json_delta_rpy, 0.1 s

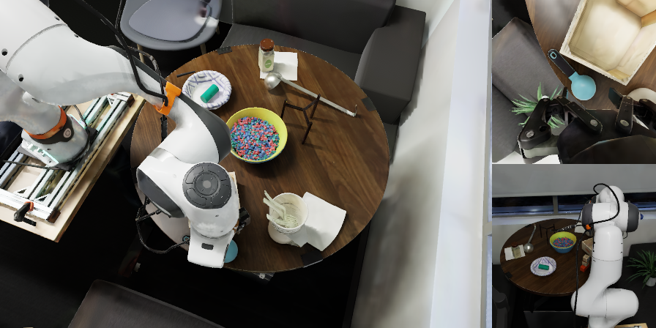R 628 -139 61, 0 -1 -100, 57 82 0, 79. Camera 738 -277 817, -15 41 -90, 93 36 1

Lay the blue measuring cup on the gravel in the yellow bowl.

{"arm": {"grip": 0.90}}
